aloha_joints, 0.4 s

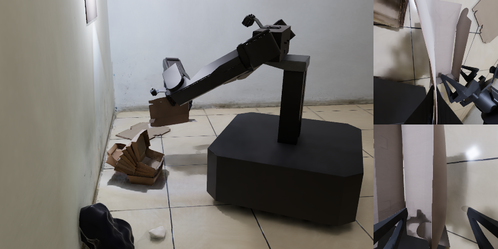R joints -46 35 67 -67 -88 7 60, 471 -163 225, -1 54 -84, 40 -77 -50, 95. L joints 59 -4 -58 74 134 89 -13, 474 -45 332, 5 -30 -95, 54 -79 28, 1. Camera -285 1665 903, 35 -87 -34, -93 -37 0
[1.026, -0.063, -1.012, 1.283, 2.347, 1.559, -0.230, 0.01, -0.796, 0.608, 1.163, -1.168, -1.538, 0.122, 1.047, 0.95]

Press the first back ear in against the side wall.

[1.026, -0.063, -1.012, 1.283, 2.347, 1.559, -0.230, 0.00, -0.781, 0.618, 1.163, -1.181, -1.542, 0.113, 1.043, 0.96]
